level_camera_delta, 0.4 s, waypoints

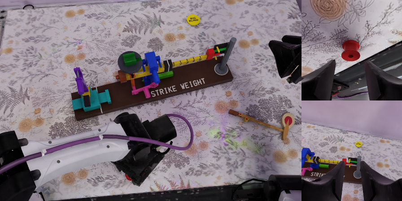R 255 451 336, -38 2 92, 92 0 38, 28. L -65 773 141, -1 100 -1, 77 0 -64, 47. Camera 813, -1 91 42, 100 1 0

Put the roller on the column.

R500500500500500500501 L503526502500500499501
